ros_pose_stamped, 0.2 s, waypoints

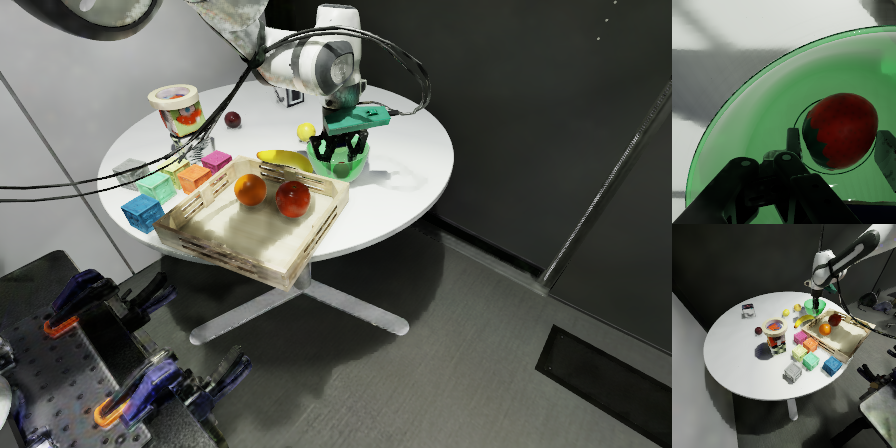R 748 38 26, 0 0 -100, -86 52 0, 53. Camera 205 -412 490, 56 48 -68, 64 -77 -1
pose: {position: {x: 0.7478, y: 0.0375, z: 0.0259}, orientation: {x: 0.492, y: -0.870, z: 0.001, w: 0.001}}
gripper: {position: 0.0527}

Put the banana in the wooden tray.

pose: {position: {x: 0.7460, y: 0.0388, z: 0.0270}, orientation: {x: 0.491, y: -0.871, z: 0.000, w: 0.001}}
gripper: {position: 0.0525}
